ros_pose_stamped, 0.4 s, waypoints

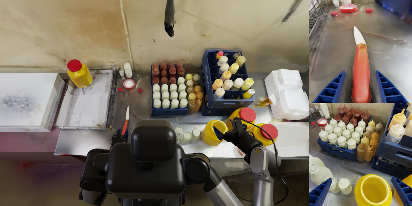R 243 -421 401, 76 29 -59, 38 -92 3, 102. L 332 213 20, 93 -18 -34, -19 -98 -1, 51. Camera -106 -34 1343, 46 0 -89, 0 -100 0
right_pose: {position: {x: 0.2435, y: -0.4213, z: 0.4012}, orientation: {x: -0.872, y: -0.180, z: -0.449, w: 0.073}}
right_gripper: {position: 0.1022}
left_pose: {position: {x: 0.3319, y: 0.2132, z: 0.0203}, orientation: {x: 0.814, y: -0.079, z: 0.574, w: 0.052}}
left_gripper: {position: 0.0513}

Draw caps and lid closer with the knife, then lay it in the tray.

left_pose: {position: {x: 0.3352, y: 0.2115, z: 0.0141}, orientation: {x: 0.813, y: -0.082, z: 0.573, w: 0.055}}
left_gripper: {position: 0.0000}
